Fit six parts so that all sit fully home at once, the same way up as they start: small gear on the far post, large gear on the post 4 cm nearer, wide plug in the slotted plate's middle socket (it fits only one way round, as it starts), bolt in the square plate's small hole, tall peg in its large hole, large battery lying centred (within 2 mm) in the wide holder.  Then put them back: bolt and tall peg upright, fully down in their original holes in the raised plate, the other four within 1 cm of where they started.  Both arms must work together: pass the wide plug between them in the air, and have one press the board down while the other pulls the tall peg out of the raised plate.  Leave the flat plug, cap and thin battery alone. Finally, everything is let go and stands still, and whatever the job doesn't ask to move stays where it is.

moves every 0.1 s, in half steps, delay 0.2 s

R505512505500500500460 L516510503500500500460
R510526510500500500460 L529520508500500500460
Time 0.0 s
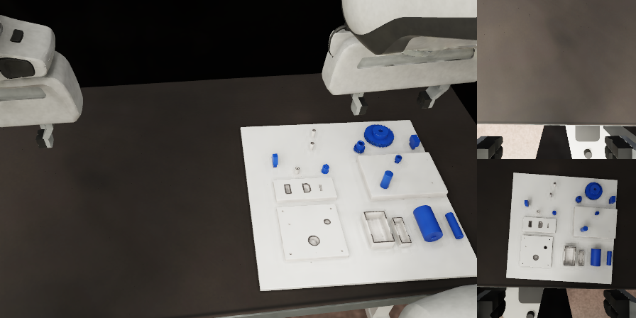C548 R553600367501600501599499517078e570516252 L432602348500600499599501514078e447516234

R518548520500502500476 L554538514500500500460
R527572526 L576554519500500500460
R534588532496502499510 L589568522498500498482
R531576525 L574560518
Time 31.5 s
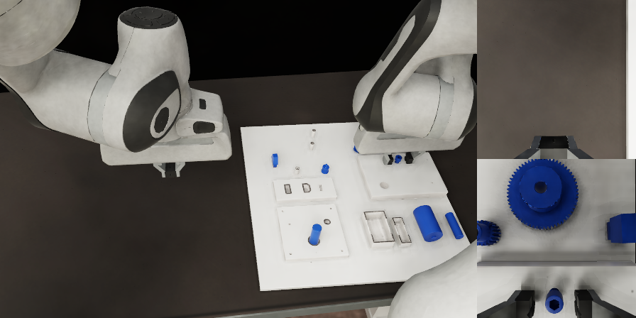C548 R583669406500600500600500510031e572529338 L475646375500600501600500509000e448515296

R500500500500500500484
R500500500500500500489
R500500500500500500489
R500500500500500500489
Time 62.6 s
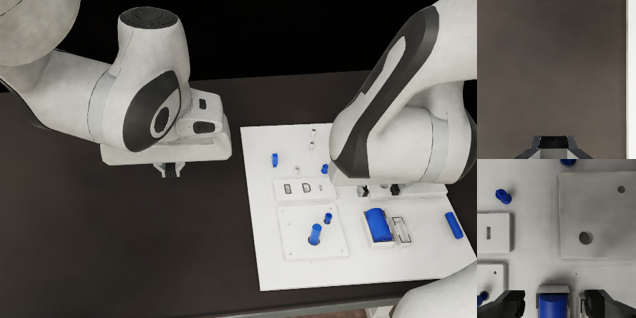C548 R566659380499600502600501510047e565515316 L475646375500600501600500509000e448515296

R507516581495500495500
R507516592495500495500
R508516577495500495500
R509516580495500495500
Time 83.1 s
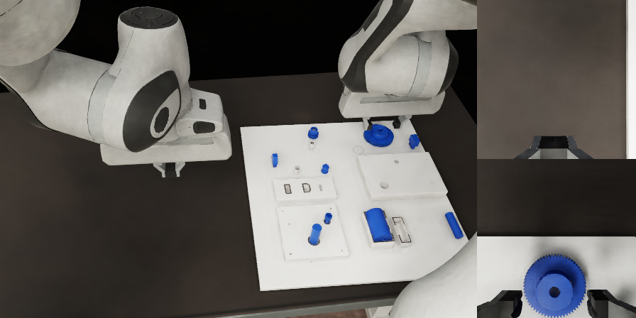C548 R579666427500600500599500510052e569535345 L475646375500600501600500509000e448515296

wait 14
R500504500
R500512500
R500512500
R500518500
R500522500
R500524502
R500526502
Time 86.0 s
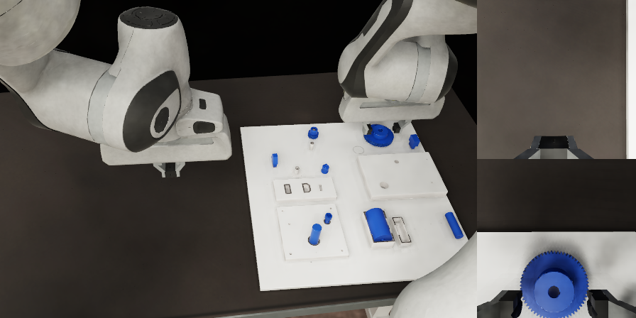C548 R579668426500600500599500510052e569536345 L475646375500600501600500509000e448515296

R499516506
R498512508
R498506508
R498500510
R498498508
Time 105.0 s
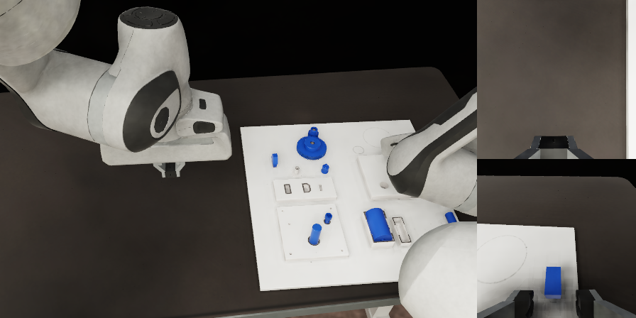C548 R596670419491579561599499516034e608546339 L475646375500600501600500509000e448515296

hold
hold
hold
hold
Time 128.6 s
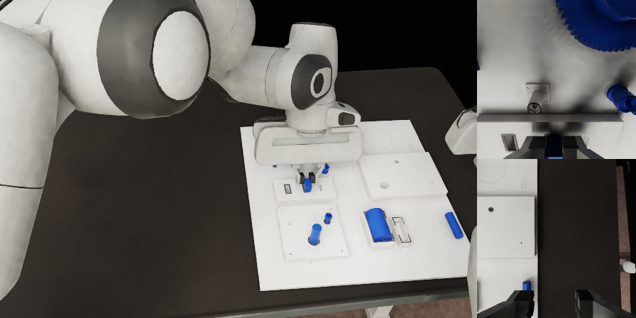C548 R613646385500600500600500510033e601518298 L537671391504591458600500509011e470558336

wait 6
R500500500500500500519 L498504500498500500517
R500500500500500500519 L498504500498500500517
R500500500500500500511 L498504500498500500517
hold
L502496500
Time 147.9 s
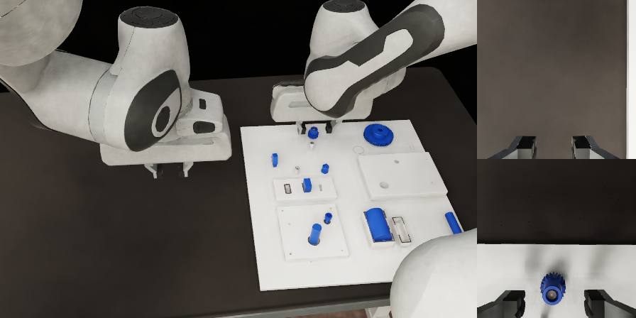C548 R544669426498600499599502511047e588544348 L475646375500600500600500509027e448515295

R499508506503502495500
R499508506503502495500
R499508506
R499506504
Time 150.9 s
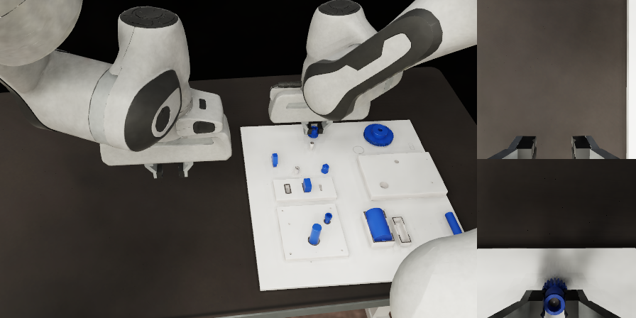C548 R543670427500600500600500510015e587544349 L475646375500600500600500509027e448515295

R548434478
R573446465
R593462451
R572476450
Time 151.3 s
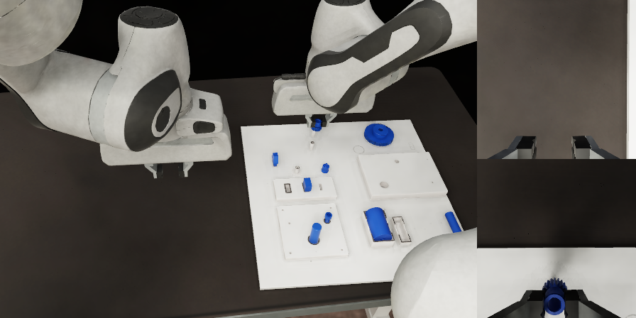C548 R546665428500600502600500509015e589542346 L475646375500600500600500509027e448515295

R565484447
R558488449
R556488451
R544486458
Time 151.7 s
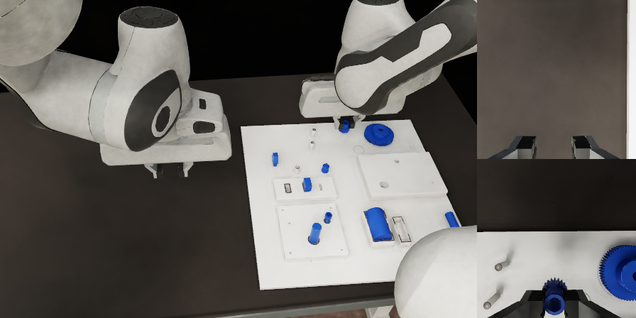C548 R559663423501600502600499509015e593537340 L475646375500600500600500509027e448515295

R528500467
R512510474
R502518480e483494504
R501520484e482498508
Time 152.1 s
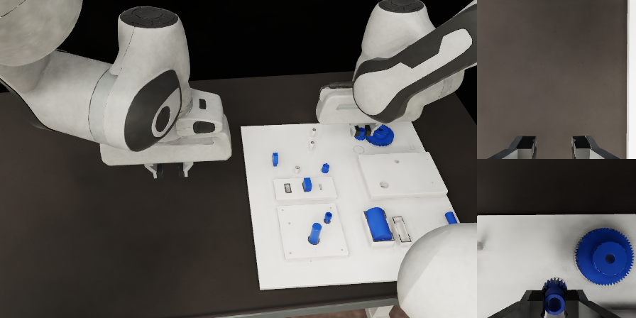C548 R566664420500600501600500509015e596536338 L475646375500600500600500509027e448515295

R501520488
R498518491
R497516493
R497516495
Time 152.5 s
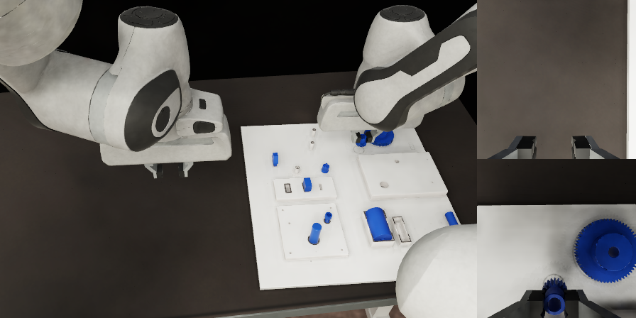C548 R567667418501600501600499509015e595537339 L475646375500600500600500509027e448515295

R497514495
R498512498
R498510498
R500506500
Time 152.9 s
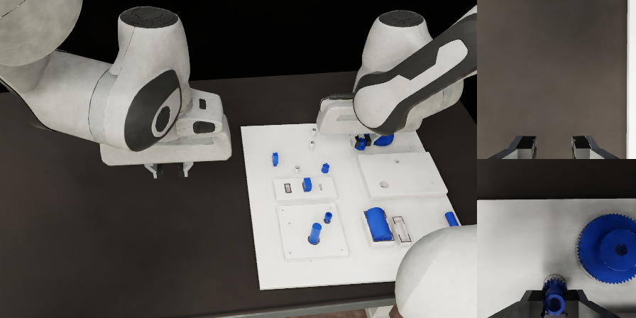C548 R567669417500600500600500509015e595538340 L475646375500600500600500509027e448515295

R500506500
R500504502
R500504502
R500504502
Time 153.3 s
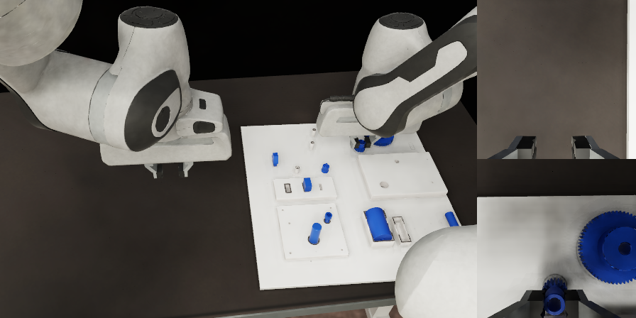C548 R567670417500600500600500509015e595538340 L475646375500600500600500509027e448515295

R500506502
R500506502
R500504502
hold
hold
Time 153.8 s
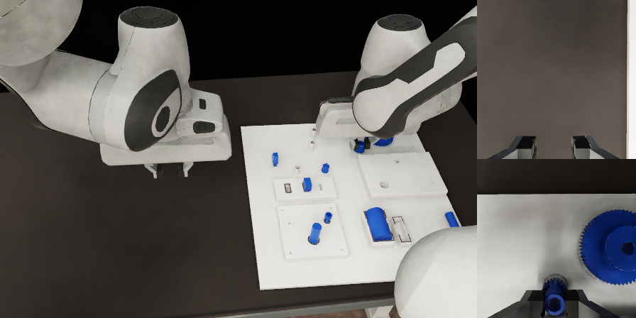C548 R567671417500600500600500509015e595538340 L475646375500600500600500509027e448515295

hold
hold
hold
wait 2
R500500500500500502520
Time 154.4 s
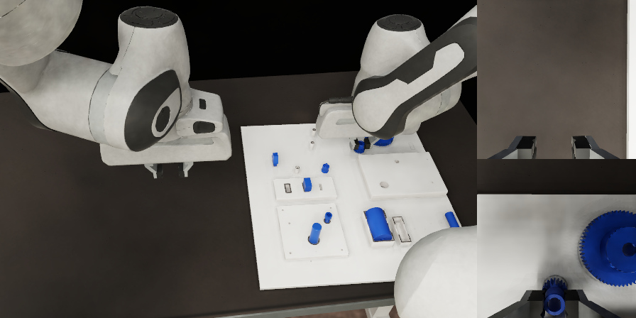C548 R567671417501600500599499510015e595538341 L475646375500600500600500509027e448515295

R500500500500500502520
R500500500500500502519
hold
hold
hold
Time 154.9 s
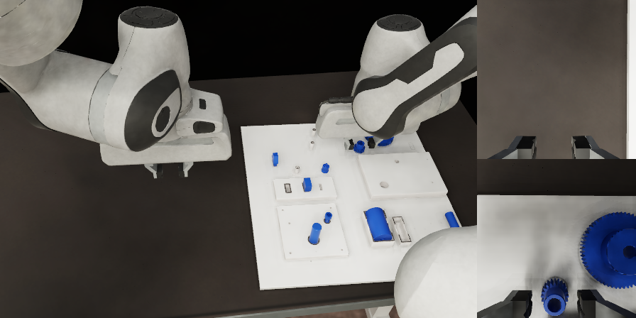C548 R567671417500600500599500511035e595538341 L475646375500600500600500509027e448515295

hold
hold
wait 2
R497480497
R495462497
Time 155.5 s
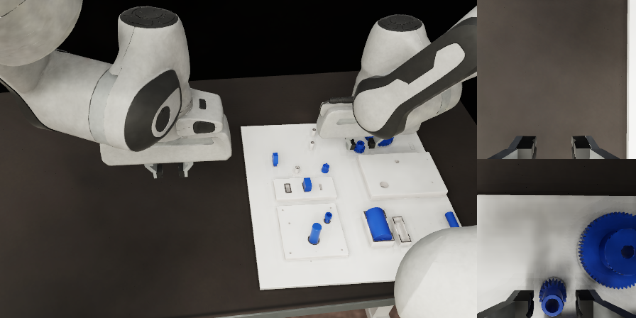C548 R567671417500600500599500510033e595538341 L475646375500600500600500509027e448515295

R474448478
R460440457
R464448451497502495500
R456460431495502493500
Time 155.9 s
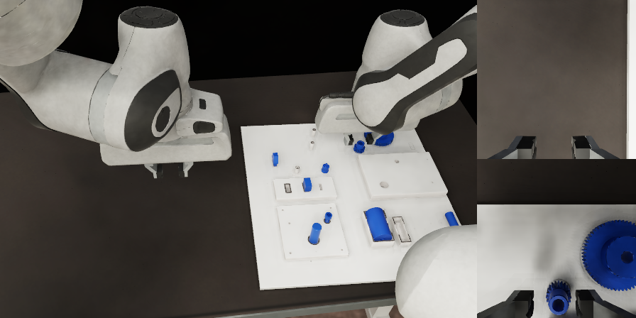C548 R565668419497600502599502510033e595538339 L475646375500600500600500509027e448515295

R452470420496504491500
R443478412495504493500
R436482410497506493500
R432482409499506494500
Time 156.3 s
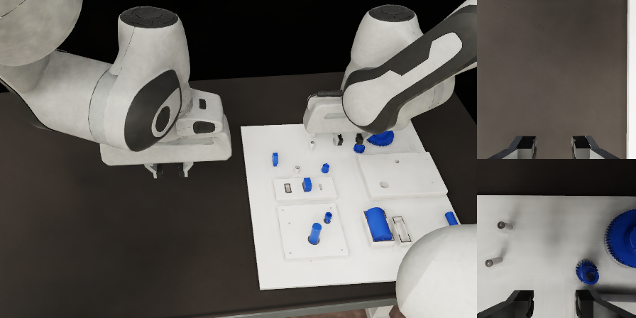C548 R557664413497600501599503512033e592533336 L475646375500600500600500509027e448515295

R431482411500506492500
R454480431502506492500
R458484431502504492500
R461486434502504492500
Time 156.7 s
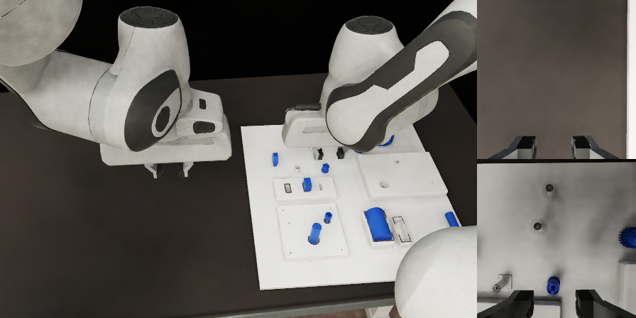C548 R546664402496600499599504512033e588530335 L475646375500600500600500509027e448515295

R461492434502506492500e440464473
R467492444502506492500e444468474
R481502455502506490500
R495510468502506490500
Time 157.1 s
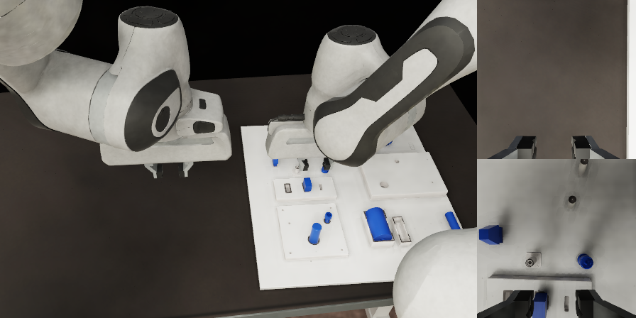C548 R539664395496600499599504512033e583527334 L475646375500600500600500509027e448515295

R503516476502506492500
R506518481504504493500
R506516483503504495500
R503516484503504495500
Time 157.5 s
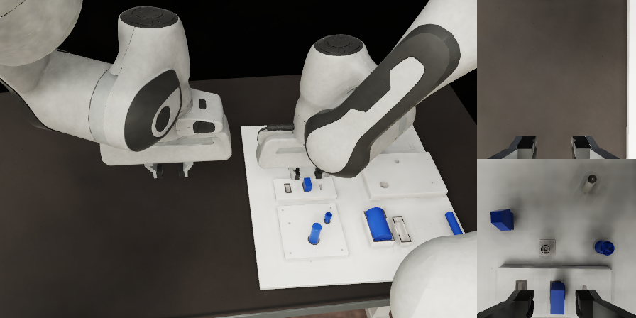C548 R536666392498600499599502511033e579527334 L475646375500600500600500509027e448515295

R503516484
R503516486
R503514488
R502512490
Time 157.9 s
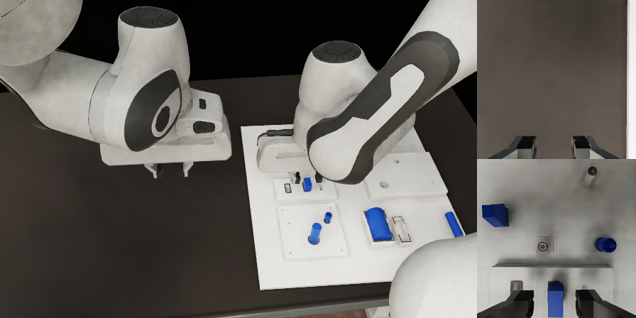C548 R536668391499600500599501510033e578528335 L475646375500600500600500509027e448515295

R502510492
R502508492
R501508494
R501506494
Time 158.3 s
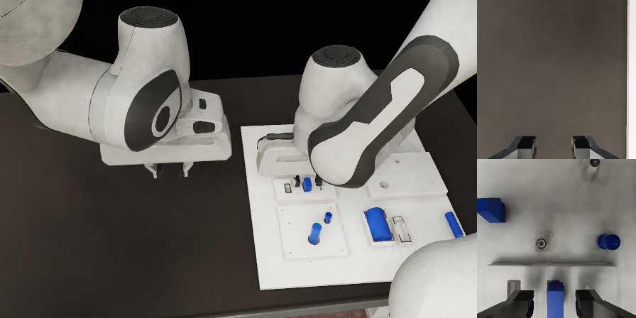C548 R536669390499600499599501510033e578528336 L475646375500600500600500509027e448515295

R501506496
R501506496
R501506496
R501506496
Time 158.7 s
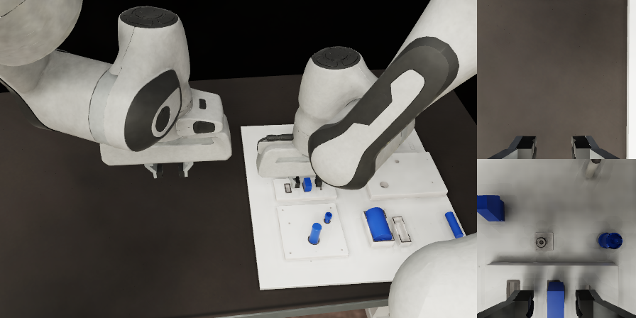C548 R536670390499600499599501510033e578529336 L475646375500600500600500509027e448515295

R500504498
hold
hold
hold
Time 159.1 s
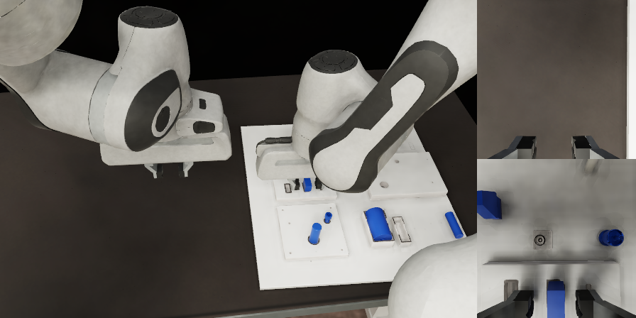C548 R536671390500600500600500509033e577529337 L475646375500600500600500509027e448515295

hold
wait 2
R500500500500498500466
R500500500500500500466
R500500500500500500482
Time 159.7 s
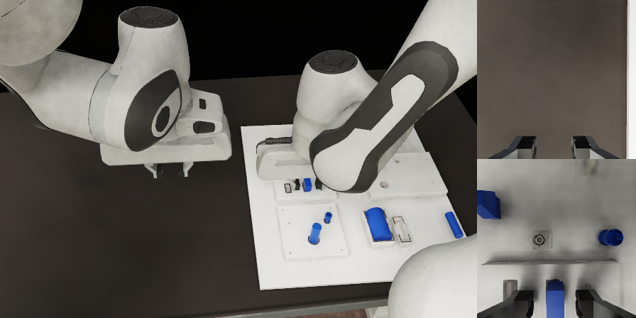C548 R536671390500600500600500509026e577529337 L475646375500600500600500509027e448515295

R498500498500500500488
R498500498500500500488
R498500498500500500488
R498498498
R498496498
R498494498
R498492498
R498490498
R498486498
R498482498
R498478498
R500454498
R500430498
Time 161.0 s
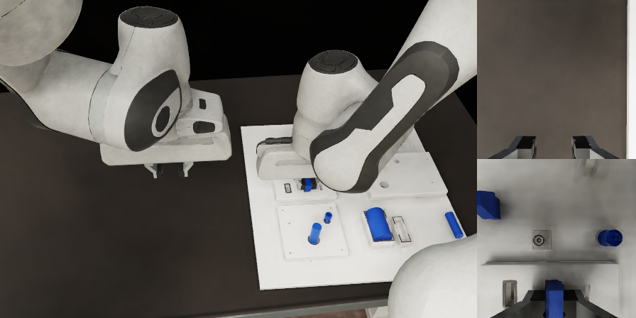C548 R536671390500600500600500509012e577528337 L475646375500600500600500509027e448515295

R528426512
R556430525500496498490
R569448523
R583468522497496495490
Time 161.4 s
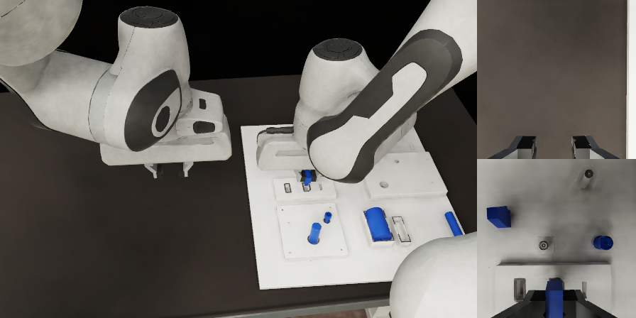C548 R537665392498600501600501509011e579526333 L475646375500600500600500509027e448515295

R585482523
R586488529496496499490
R568488527
R569490531
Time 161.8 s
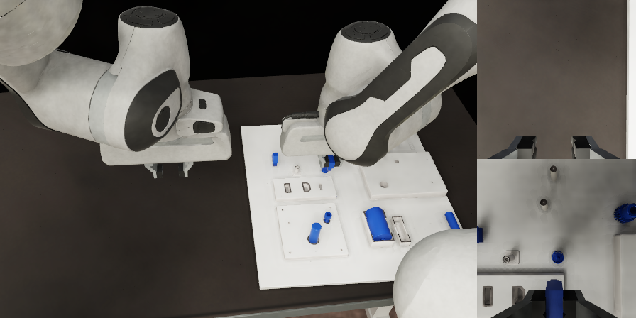C548 R548661397500600502600500510011e582524329 L475646375500600500600500509027e448515295

R572494534494496501490
R579498540494496501490
R561502532493498503490e519510506
R562504534493498505490e522514511
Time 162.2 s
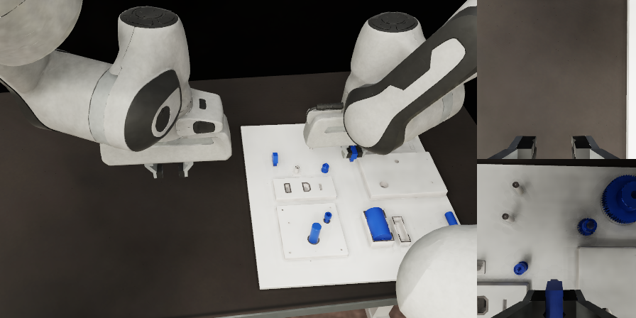C548 R559659401502600503599498511011e586524328 L475646375500600500600500509027e448515295

R566504537493498505490
R575502543495496503490
R564502536495496505490
R568504537495496505490
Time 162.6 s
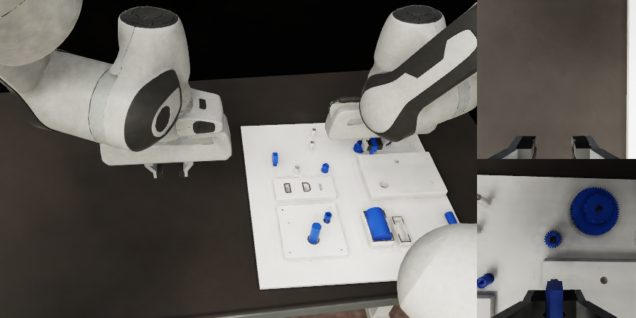C548 R570659407502600502599498512012e589526329 L475646375500600500600500509027e448515295

R570504538495498505490
R578502544495498505490
R563502538495498505490
R565506539494496507490
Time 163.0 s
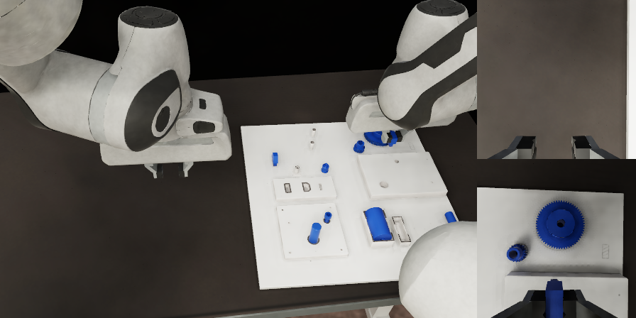C548 R581659412503600503599497513012e594528330 L475646375500600500600500509027e448515295

R561510538494496507490
R559510538494496507490
R543508528494498507490
R524520520494498507490
